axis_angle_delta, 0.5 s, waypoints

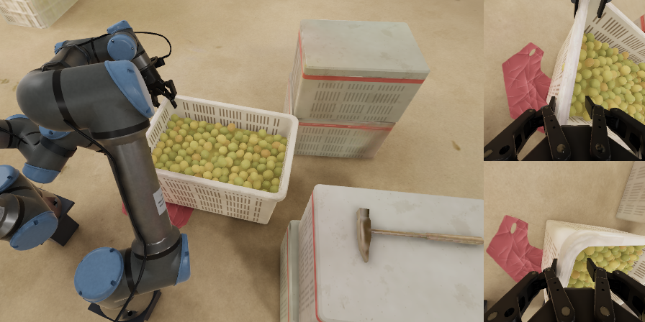R 549 100 280, -1 -47 -88, 52 -76 40, 56. L 336 24 287, 50 -10 -86, 52 -76 40, 56. Camera 42 -585 1073, 48 32 -82, 56 -83 0

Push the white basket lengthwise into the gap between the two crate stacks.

right position: -0.1 -0.5 0.1; rotation: -0.12 -0.99 -0.01 0.8; gripper: 5.6
left position: 0.0 -0.5 -0.2; rotation: -0.63 -0.40 -0.67 0.6; gripper: 5.6
